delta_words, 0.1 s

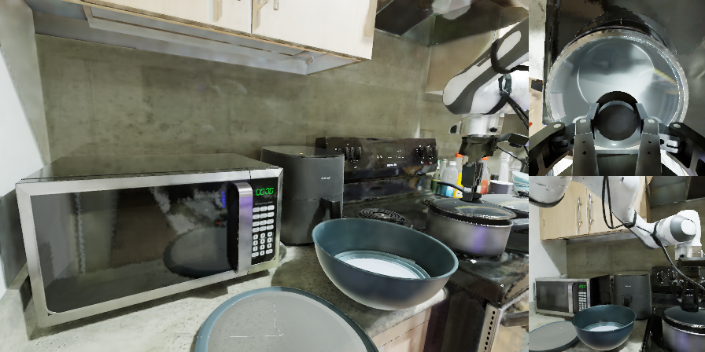R 585 174 702, 0 100 -3, 75 2 66, 44. Camera 375, 1 19 98, 100 -3 0

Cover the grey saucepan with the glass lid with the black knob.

R down 15 away 2 tipaway 1 close 40
